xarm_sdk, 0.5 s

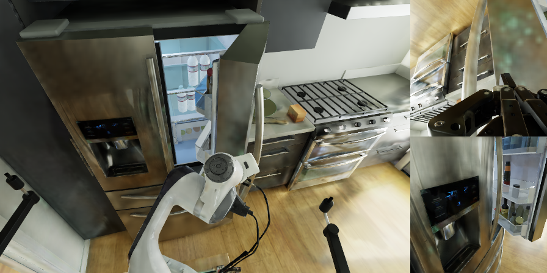R 222 -299 442, 47 -34 -82, 61 79 2, 0. Camera -228 -106 1097, 72 -12 -68, -16 -99 0
arm.set_servo_cartesian([221.9, -298.6, 441.6, 178.8, 35.2, 141.9])
arm.set_gripper_position(0)

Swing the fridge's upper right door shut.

arm.set_servo_cartesian([212.1, -371.4, 424.9, 179.2, 41.2, 149.0])
arm.set_gripper_position(3)
